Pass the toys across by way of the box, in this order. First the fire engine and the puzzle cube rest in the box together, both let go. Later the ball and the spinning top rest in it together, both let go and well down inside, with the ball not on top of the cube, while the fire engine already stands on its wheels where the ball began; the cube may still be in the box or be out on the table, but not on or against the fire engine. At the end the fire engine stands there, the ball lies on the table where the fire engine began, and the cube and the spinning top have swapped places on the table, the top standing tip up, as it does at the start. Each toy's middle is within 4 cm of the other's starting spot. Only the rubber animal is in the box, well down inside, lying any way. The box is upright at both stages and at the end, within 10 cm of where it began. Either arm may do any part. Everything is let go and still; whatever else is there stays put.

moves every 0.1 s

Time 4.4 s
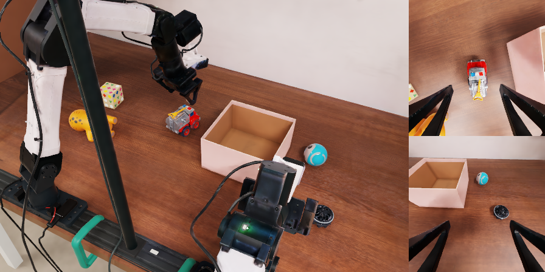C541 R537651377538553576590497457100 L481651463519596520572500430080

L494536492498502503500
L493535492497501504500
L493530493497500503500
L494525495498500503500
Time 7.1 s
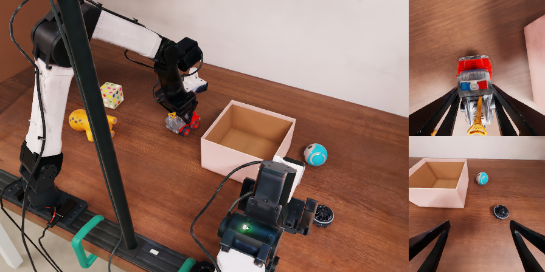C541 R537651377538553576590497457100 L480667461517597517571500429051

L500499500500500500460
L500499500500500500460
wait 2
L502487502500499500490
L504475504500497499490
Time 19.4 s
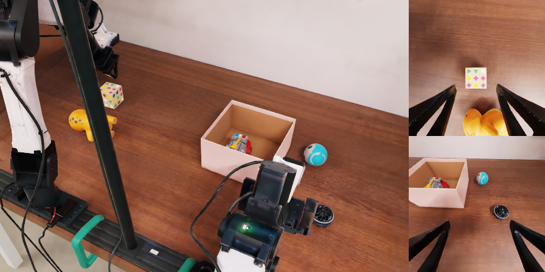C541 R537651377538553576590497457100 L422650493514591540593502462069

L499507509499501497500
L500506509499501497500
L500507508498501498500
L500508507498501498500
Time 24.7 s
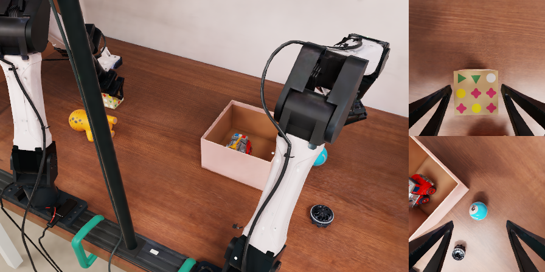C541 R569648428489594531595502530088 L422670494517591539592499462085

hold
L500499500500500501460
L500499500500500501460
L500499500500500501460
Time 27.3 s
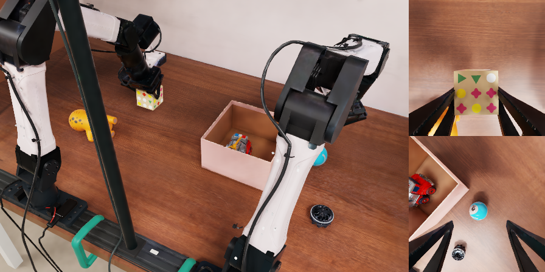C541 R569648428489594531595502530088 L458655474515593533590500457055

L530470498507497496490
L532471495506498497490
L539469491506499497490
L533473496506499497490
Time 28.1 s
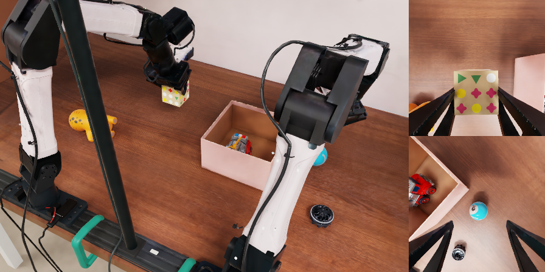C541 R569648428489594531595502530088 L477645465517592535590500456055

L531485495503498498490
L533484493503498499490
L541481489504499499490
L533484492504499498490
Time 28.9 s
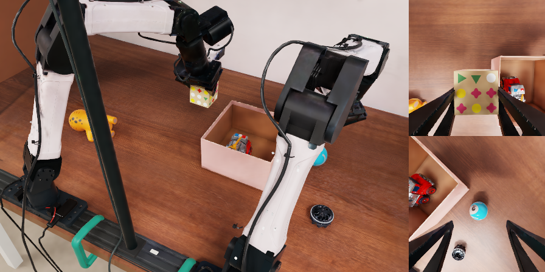C541 R569648428488594531595502530088 L497639455516592535589501455055

L532485492503498497490
L533484490503498499490
L541482487504499498490
L534486490504499497490
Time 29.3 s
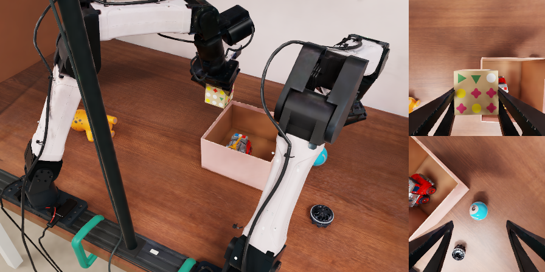C541 R569648428488594531595502530088 L507636451516592536589502455055

R501501500498500501500 L532486490503499497490
R502502500496500502500 L533485489503499498490
R504501503495500502500 L541484487503499497490
R507496506 L533489489503499497490
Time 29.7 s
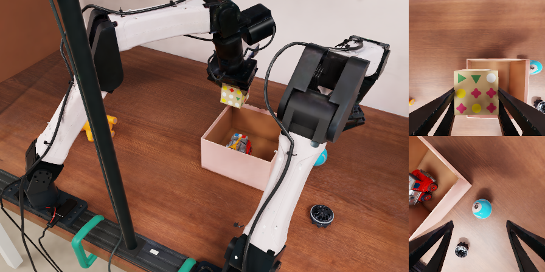C541 R568651426484596524595508530088 L517633446516592536589502454055

R508494507497499499500 L531502490504499496490
R507495506494499501500 L530511492504499496490
R508499507493499501500 L532516493504499496490
R508507507495499500500 L526526496503500498490
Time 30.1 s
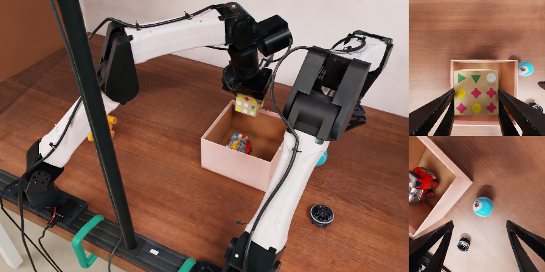C541 R569652426480597515595515529088 L526638443519591537589500454055

R508511507497499499500 L517532501502500500490
R506514506497499499500 L508538506
R505508505 L501533505501500504490
R503513504 L499537505501500505490
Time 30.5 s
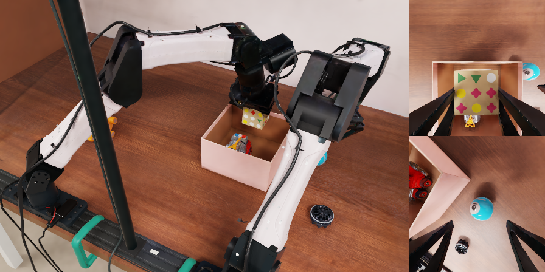C541 R569658426479597510594517529088 L530647442520591537589499454055

R502516504 L501536507
R499521501 L500539508
R497518499 L497535508501500503490
R499515501 L497530508501501503490
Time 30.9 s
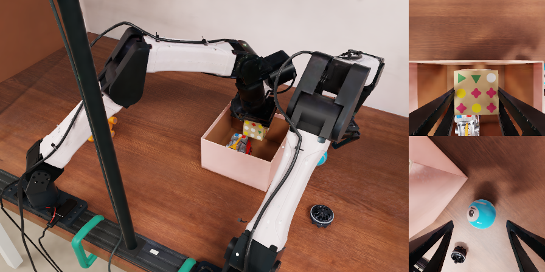C541 R569665426479597509594517529088 L531657443520591537589499454055

R500512503 L497525508501501503490
R500511502 L497523507501501503490
R500511502 L498521506501501503490
R500510502 L498519506501501503490
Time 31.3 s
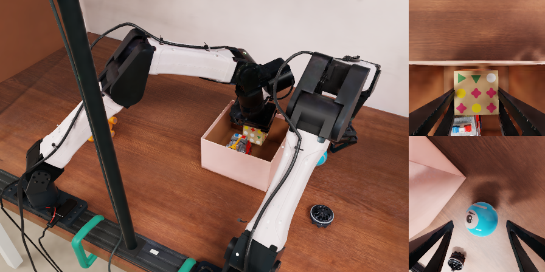C541 R568669426480597510594516530088 L531662444520591537589499454055

R500510502 L498518505501501503490
R500511501 L498518505
R500511501 L498518506
R500510501 L497517506
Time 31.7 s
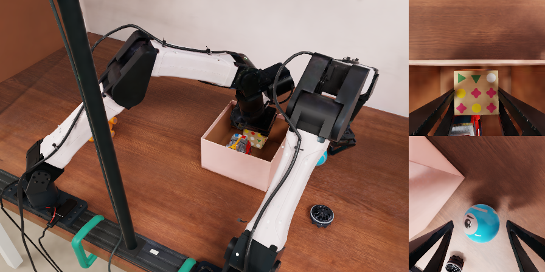C541 R568671427480597510594516530088 L531665444520591537589499454055

R500508502 L497514505
R500505502 L497511505
R501504502 L497509506
R501503502 L497509506
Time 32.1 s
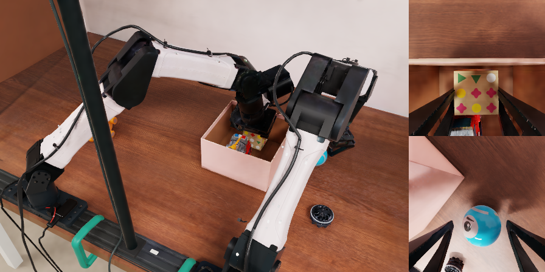C541 R568672427480597510594516530088 L531666444520591537589499454055

R502503501 L497509506
R502503501 L497507505
R501503501 L498504503
R501502500
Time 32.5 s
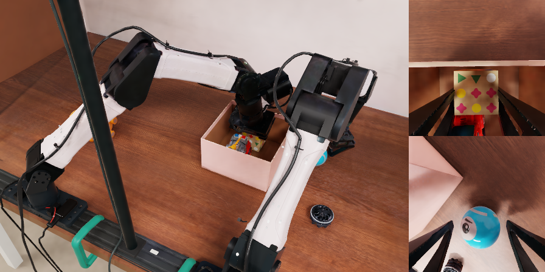C541 R568673427480597510594516530088 L530668445518591537588501453055

hold
hold
hold
hold
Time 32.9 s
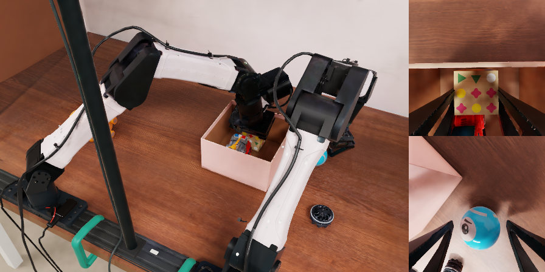C541 R568673427480598510594516530088 L530668445518591538588502453055

R500500500500500500460 L501500500500500500531
R500500500500500500460 L501500500500500500531
R500500500500500500460 L501499500500500499525
R500500500500500500460
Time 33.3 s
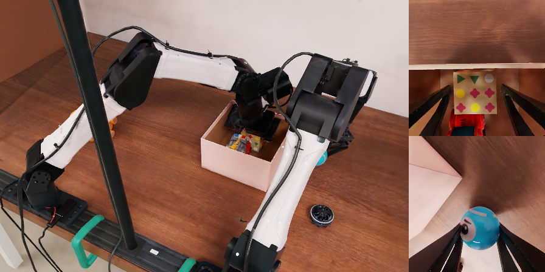C541 R568673427480598510594516530049 L531668445518591538589502453085

R500500500500500500460
R500500500500500500460
R500499500500500500460
L502489500
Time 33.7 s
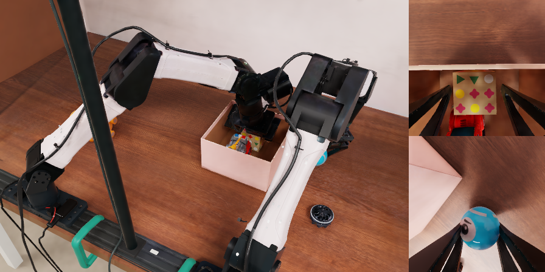C541 R568673427480598510594516530049 L530668445518591538588502453085

L505477501
R501487503500497499490 L506456502499500499500
R503475505500494498490 L507441503500500497500
R501454508501488496490 L494437501500500495500
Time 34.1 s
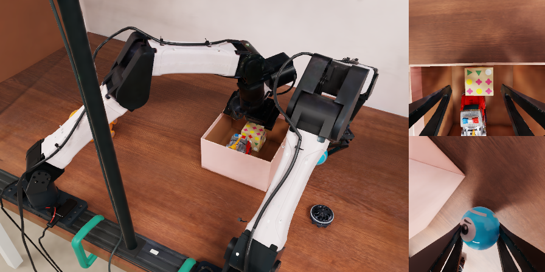C541 R568669426479598507594518531049 L529657445514592537588505453085

R499440511503483494490 L482441499500500495500
R493440511504481493490 L469452495499500497500
R489445510505481492490 L465453494499500495500
R486449507504482493490 L464458492499500494500
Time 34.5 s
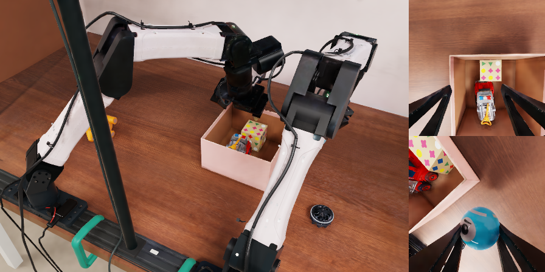C541 R564655427481598502588516545049 L519647444512592536589506454085

R491456506505487494490 L475469494499501494500
R487456507506487493490 L474477493499501495500
R479457503505487493490 L470482492499501496500
R471451503505485493490 L462483491499501497500
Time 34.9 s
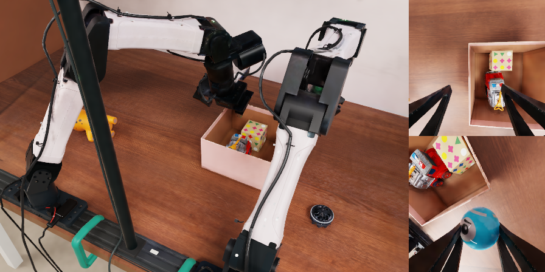C541 R557649428483599497582516555049 L508645442512593535589506455085

R478453504507488493490 L474479494499501495500
R477455504509489493490 L474478495499501495500
R473458501508489493490 L471482494499501495500
R464459498506487494490 L463484492499501496500
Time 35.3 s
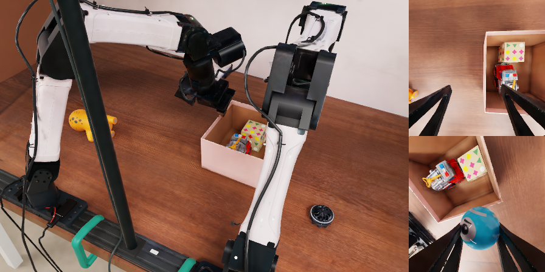C541 R548641430488599499575510565049 L497643441512593535589505455085

R470467497505489495490 L473483493499501495500
R473483494503489496490 L473483493500502495500
R474496491502488495490 L469485492499502495500
R471503491502486495490 L461486491499502497500
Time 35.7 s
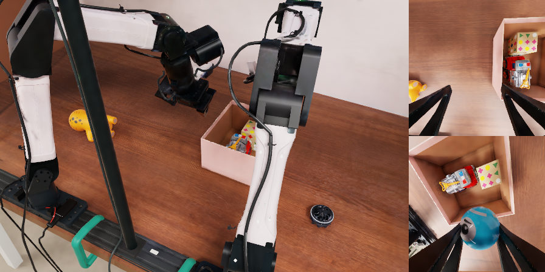C541 R538642428491600496568509573049 L485642439512593534589505455085

R479510493503485495490 L466484493499501496500
R491516494504485495490 L472486493499502496500
R502522494503485495490 L475489493499502496500
R503512494503488495490 L482491493499502497500
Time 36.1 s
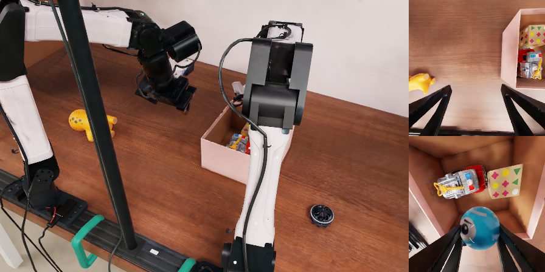C541 R534653427495600495558507581049 L475640438513593534589504455085

R503512496503489496490 L482490493499502496500
R503514498504489496490 L480491493499502497500
R503517498504489497490 L478491493499501497500
R502512497503490497490 L482490494499502497500
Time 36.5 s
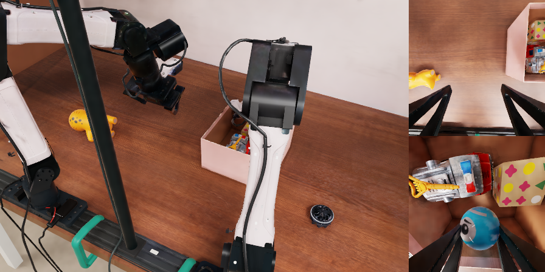C541 R535663426497600495551505586049 L468639437513593534589504455085

R501508499503493498490 L484492493499502497500
R501505501503495498490 L485493493499502497500
R501504502502496498490 L486493493499502497500
R501504502502497499490 L489493494499501497500
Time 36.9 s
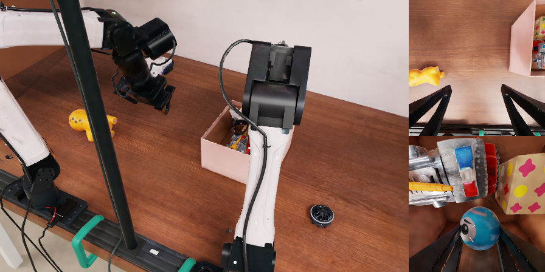C541 R535668426499600497549503587049 L463638437514593534589503455085

R501504502501497499490 L491493494499501497500
R500506500 L492494494499501498500
R500507501 L492494494499502498500
R500509500 L492494495499502497500
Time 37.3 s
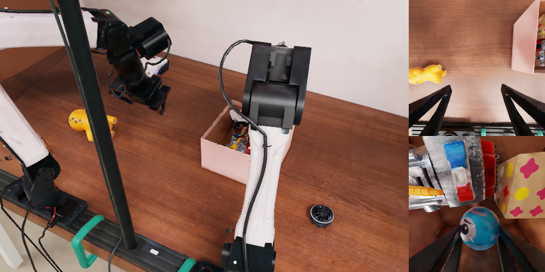C541 R536670426499600498548502587049 L460638436513593533589503455085

R500509500 L492494495499501497500
R500506499 L495494495499501497500
R500503499 L498494495499501497500
L499495495499501497500
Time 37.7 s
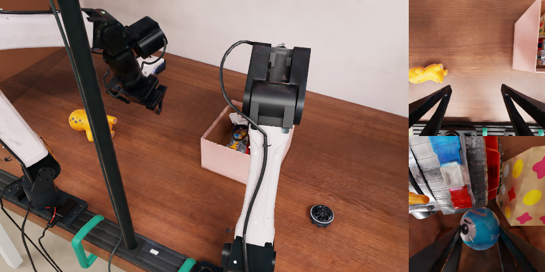C541 R536672426499600497548503588049 L459638436514593533589503455085

L499495495499501497500
L499495495499501497500
L500494496499501497500
L500495497
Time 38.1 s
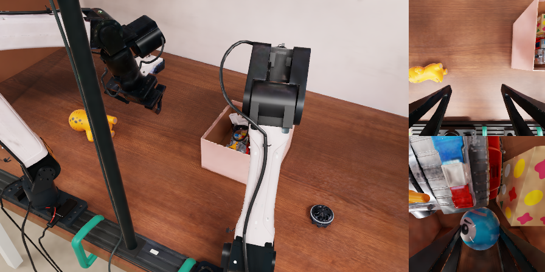C541 R536672426499600497547503588049 L459637435515593533589501454085

L501498498
hold
hold
hold
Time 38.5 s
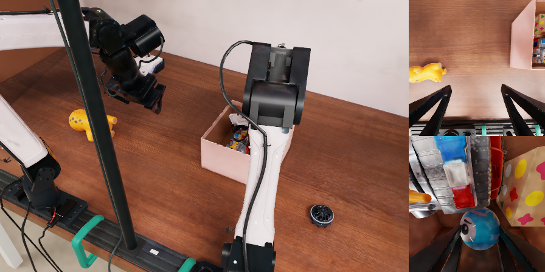C541 R536672426500600497546503589049 L459637435516593532589500454085

hold
R500499500501500500540
R500499500500500500540
R500498500500500500530
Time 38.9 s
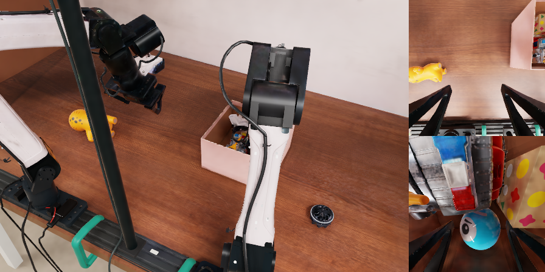C541 R536672426500600497546503589087 L459637435516593532589500454085

R500498501
R500498501
R500498501
R500498501
R500498502
R500485505
R500473509
R500466512503508500500
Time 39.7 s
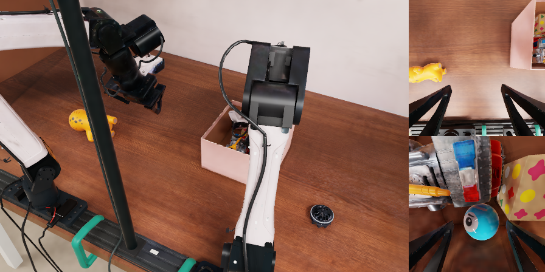C541 R535668426499600496546504589087 L459637435516593532589500454085

R500467512505515500500
R498468507505523500500
R496464506506527500500
R494459508508529500500
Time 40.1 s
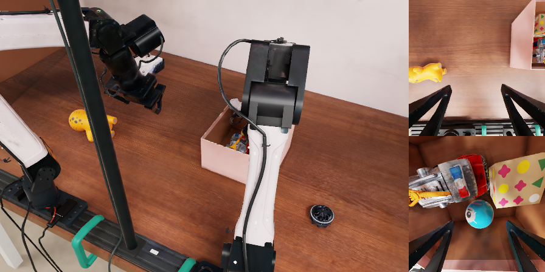C541 R534662427499600495561504579087 L459637435516593532589500454085

R493455509510531500500
R491454509510531500500
R489456507509532501500
R487458507508532501500
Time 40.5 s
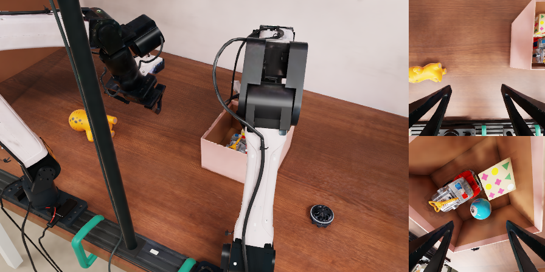C541 R531652428500600500580500559087 L459637435516593532589500454085

R486459506508532502500
R485459506509532501500
R484459506509533501500
R483459505509533501500
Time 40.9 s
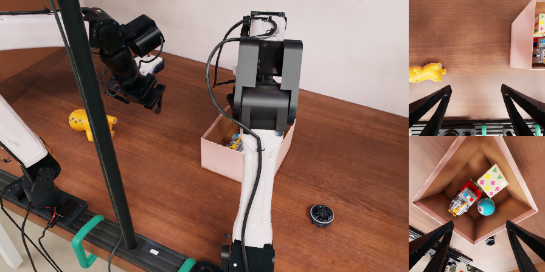C541 R526644429500600503594499535087 L459637435516593532589500454085

R483460504509533501500
R481466500509533501500
R479471497509533501500
R483486495508534500500
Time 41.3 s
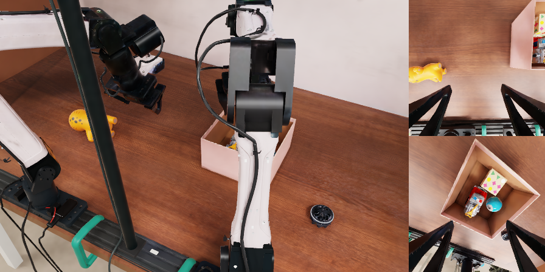C541 R518638429501600508600498508087 L459637435516593532589500454085

R489502493507534500500
R497514494505533500500
R501516494503529501500
R503511496504525500500
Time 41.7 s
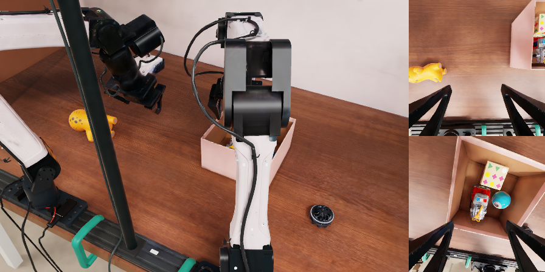C541 R516644428504599510598498480087 L459637435516593532589500454085

R503501498504518500500
R502498498504515500500
R502497500505513500500
R502500500505512499500
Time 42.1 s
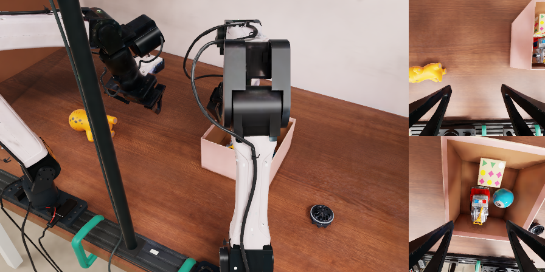C541 R516647429505599510594499467087 L459637435516593532589500454085

R502500500504512499500
R503499500504512499500
R503499500504512499500
R503499499503509499500
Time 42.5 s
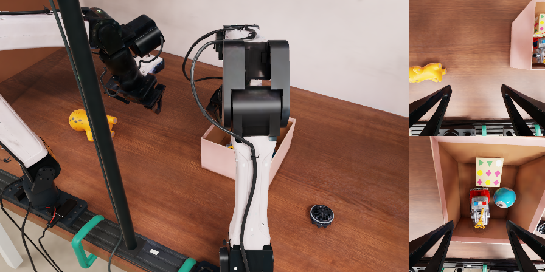C541 R516649429506599511591499459087 L459637435516593532589500454085

R503496499503507499500
R503495500503505499500
R502494499503503499500
R502494499503503499500
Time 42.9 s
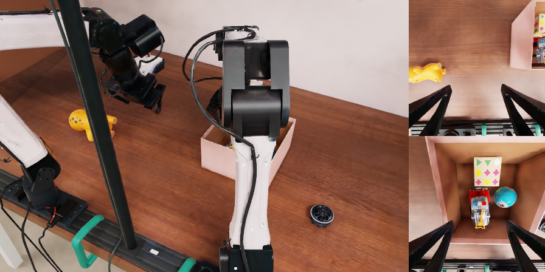C541 R516650429506599511590499456087 L459637435516593532589500454085

R502494499503502499500
R502493500503502500500
R502494500
R501497500
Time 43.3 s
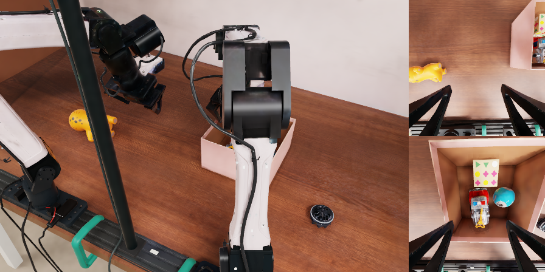C541 R516648429507599514589500455087 L459637435516593532589500454085

hold
hold
hold
hold
R502506499503498498486
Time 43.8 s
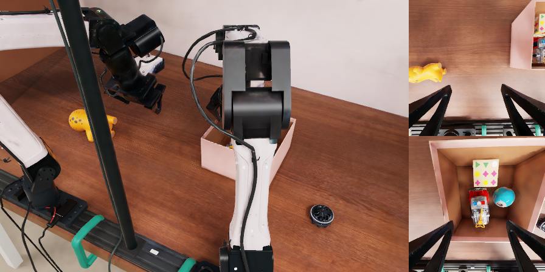C541 R516648429507599515589500454084 L459637435516593532589500454085

R502513499506496497486
R502523496505495496493
R501527496502495497500
R500525496500495497500
